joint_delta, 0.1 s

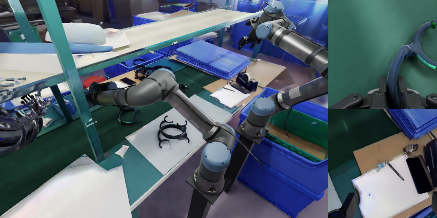R joints -102 -54 -113 -76 81 14, 294 -496 422, 41 -25 -88, -50 -86 1, 87. L joints -73 -147 -54 -96 61 135, 755 211 13, -23 -58 -78, -93 37 0, 14. Camera -170 732 842, 56 -55 -63, -70 -72 0

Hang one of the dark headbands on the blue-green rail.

L502531483488501501486
